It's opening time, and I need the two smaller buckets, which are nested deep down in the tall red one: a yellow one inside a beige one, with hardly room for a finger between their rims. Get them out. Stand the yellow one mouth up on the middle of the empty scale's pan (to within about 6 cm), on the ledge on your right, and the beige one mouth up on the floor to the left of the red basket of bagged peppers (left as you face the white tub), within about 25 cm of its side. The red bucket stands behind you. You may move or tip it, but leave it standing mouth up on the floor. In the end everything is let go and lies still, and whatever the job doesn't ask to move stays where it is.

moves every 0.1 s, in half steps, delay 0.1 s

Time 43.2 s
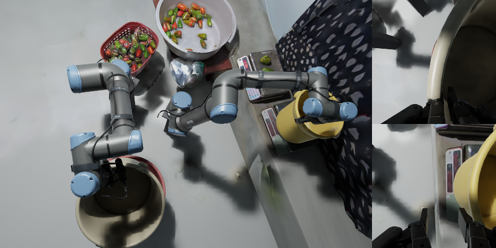C572 R698774339500598518596495529039 L458766272510597523531518407008

L357498595
L350496603502500499492
L343498607
L345498606
L343498607
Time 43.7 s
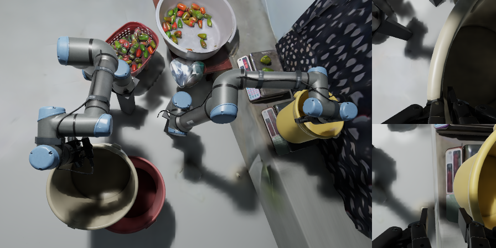C572 R698774339500598518596495529039 L426766293511597524531519407008

L343498607
L343498607
L345500606
L343498607
L346500608
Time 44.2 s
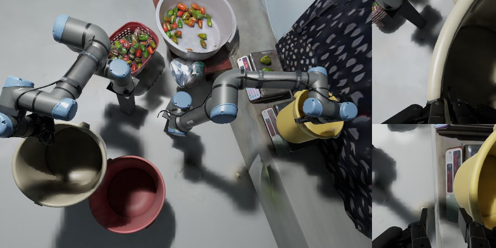C572 R698774339500598518596495529039 L390766317511597523531519407008

L346498608503500500492
L346500608
L348502611
L352508616
L364516627
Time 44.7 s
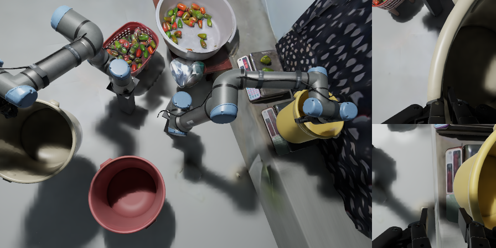C572 R698774339500598518596495529039 L355766342511596525531520407008

L373524635
L395536649
L406544656
L434558663
L450560666
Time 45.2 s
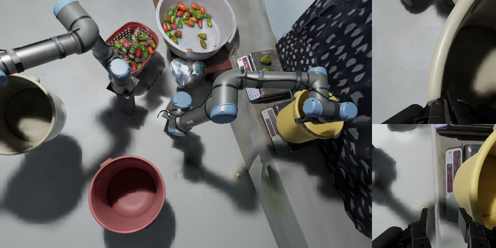C572 R698774339500598518596495529039 L330773374511596525531520407008

L477570673497500500492
L489572673
L508578672
L515580668497500500492
L522584668
